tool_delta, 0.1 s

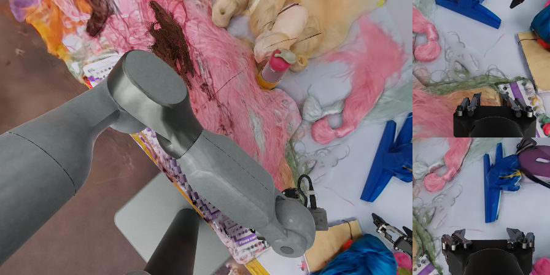R 506 621 -160, 17 91 38, 92 0 -40, 89. L 276 683 -111, 46 89 5, 10 0 -99, 40. Camera 760, 0 99 12, 100 0 0

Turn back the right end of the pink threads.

R500500500 L499501503500500500492
